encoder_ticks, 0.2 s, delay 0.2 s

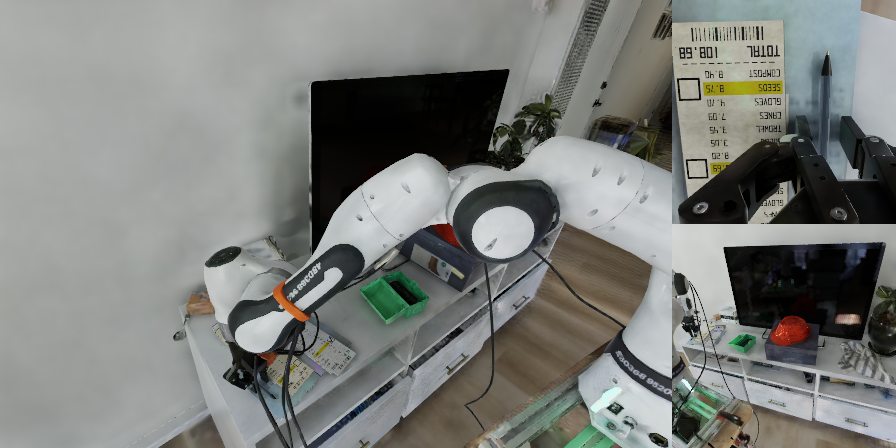R joints 46 71 9 -64 -8 127 29, 564 -408 18, -8 15 -99, 90 44 0, 28. Camera 644 51 731, -42 -74 -53, -89 46 5
2576,2855,2151,1322,1959,3493,2381,28

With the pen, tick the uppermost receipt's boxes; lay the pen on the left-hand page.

2573,2855,2154,1319,1959,3490,2381,0
